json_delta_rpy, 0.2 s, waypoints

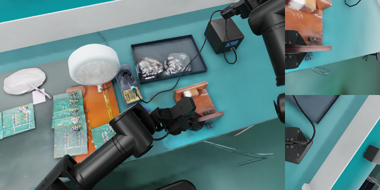R 713 -519 202, 64 -1 -77, 42 -83 36, 4. L 338 -277 48, 1 -79 -62, -100 0 0, 15. Camera 165 11 763, 43 -13 -89, -29 -96 0

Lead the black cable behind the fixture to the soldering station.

{"right": {"position": {"x": 0.1, "y": 0.0, "z": 0.0}, "grip": 0.00}, "left": {"position": {"x": -2.2, "y": -0.1, "z": -2.1}, "rotation": {"roll": 0.2, "pitch": 0.4, "yaw": -0.3}, "grip": 0.00}}
